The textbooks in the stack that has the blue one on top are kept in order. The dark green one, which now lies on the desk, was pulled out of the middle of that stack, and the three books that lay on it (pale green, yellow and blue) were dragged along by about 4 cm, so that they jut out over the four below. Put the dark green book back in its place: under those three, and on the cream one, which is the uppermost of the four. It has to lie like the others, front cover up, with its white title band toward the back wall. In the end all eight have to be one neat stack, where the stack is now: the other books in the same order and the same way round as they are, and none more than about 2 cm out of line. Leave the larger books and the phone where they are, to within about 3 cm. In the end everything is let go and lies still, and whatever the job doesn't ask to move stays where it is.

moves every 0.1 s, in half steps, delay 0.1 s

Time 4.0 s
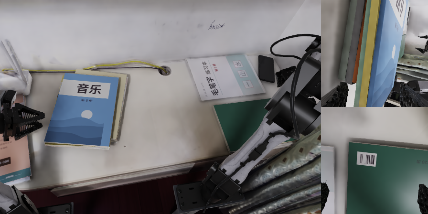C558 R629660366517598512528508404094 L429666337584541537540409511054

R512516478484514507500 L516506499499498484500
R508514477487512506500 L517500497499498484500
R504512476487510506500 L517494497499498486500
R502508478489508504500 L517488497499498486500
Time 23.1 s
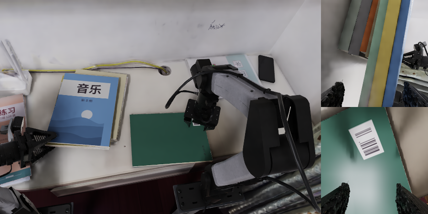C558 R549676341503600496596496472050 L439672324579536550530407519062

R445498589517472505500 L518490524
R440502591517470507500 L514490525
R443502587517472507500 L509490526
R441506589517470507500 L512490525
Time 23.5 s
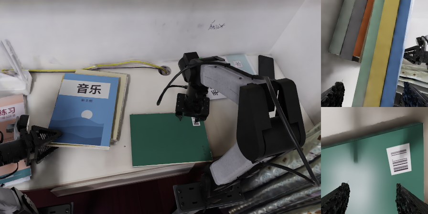C558 R541676348503600497599497487050 L443673326579536550531407519062

R453504575517478507500 L506490522
R460502570515482507500 L503488519
R463500568515484507500 L501488516
R461502568515484507500 L503488515
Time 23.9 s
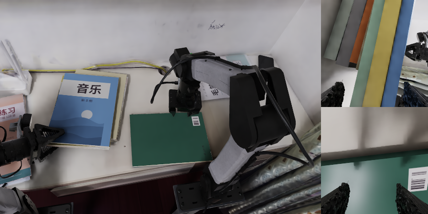C558 R536677353501600498600499499050 L444673327578536550530407520062

R462504562515486507500 L504488513
R467502559515488505500 L502488513506500503500
R469502559515490505500 L502488511506500503500
R468502561515490507500 L502488511506500503500
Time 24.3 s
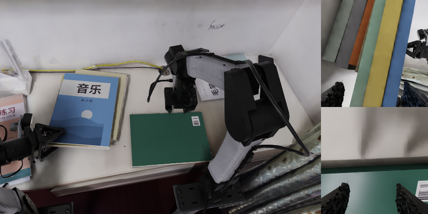C558 R533678356501600498600499506050 L444673328578536551530407521062

R469502559515490507500 L504488511506500503500
R471502558513492507500 L502490509
R474500554513494505500 L501494506
R476500550513496505500 L499498504
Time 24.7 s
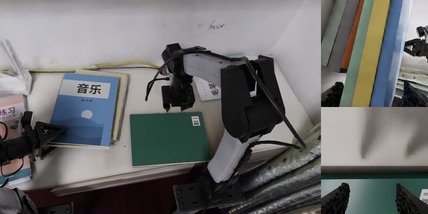C558 R531678358500600499600500510050 L445672329578536551531407519062

R481500545513498505500
R484502542513498505500
R484502542513498505500
R484502542513498505500
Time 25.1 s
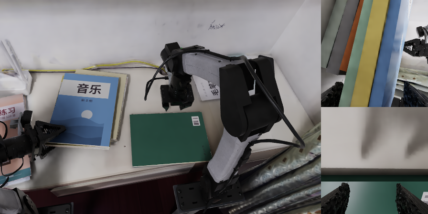C558 R530678359500600499599500511050 L445671329577536552531407519062

R485500538511500504500
R488498530509500504500
R493498517506500503500
R499500506
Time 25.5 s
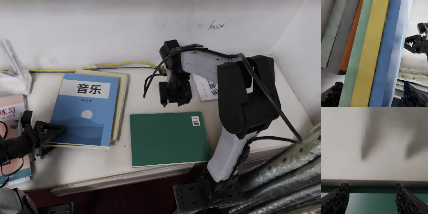C558 R528678364498600504599501511050 L445671329578536552531407519062

hold
hold
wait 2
R494514501
R485528503
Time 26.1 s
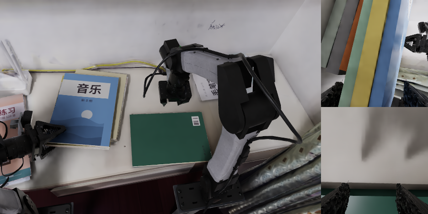C558 R528678364498600504599502511050 L445671329578536552531407519062

R486536499
R489538494
R497528481
R504524468
